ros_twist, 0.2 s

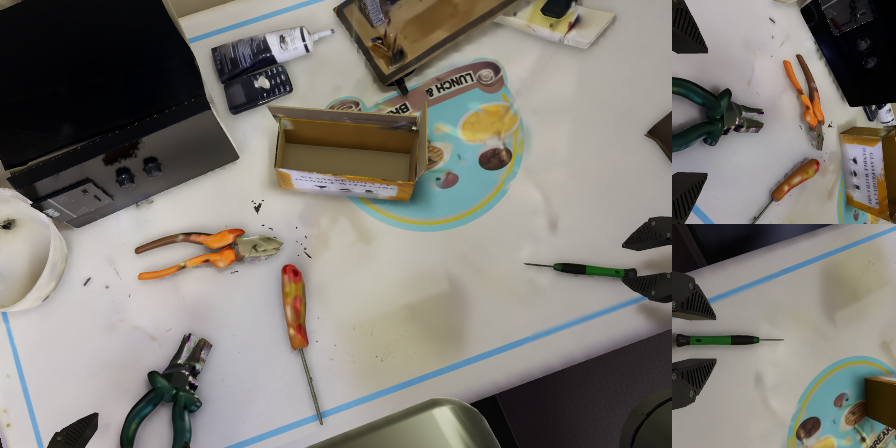R 167 -414 83, 19 37 -91, 89 -46 0, 38. L 204 197 74, 56 -44 -71, -62 -78 -1, 103. Camera 144 -16 970, 22 -9 -97, -37 -93 0

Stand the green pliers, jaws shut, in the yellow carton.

right_twist: {linear: {x: 0.000, y: 0.000, z: 0.000}, angular: {x: 0.00, y: 0.00, z: 0.00}}
right_gripper: {position: 0.039}
left_twist: {linear: {x: 0.036, y: -0.031, z: -0.126}, angular: {x: 0.00, y: 0.01, z: 0.05}}
left_gripper: {position: 0.103}
